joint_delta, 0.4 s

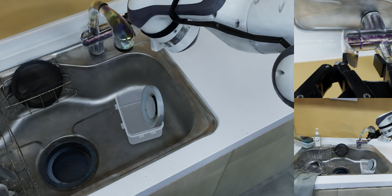R joints -30 43 35 -93 34 173 -53, 843 -18 406, 69 31 -65, -24 95 20, 48. Camera 91 341 1153, 50 -30 -81, -51 -86 0

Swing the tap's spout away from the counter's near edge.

R449472528468516454486540
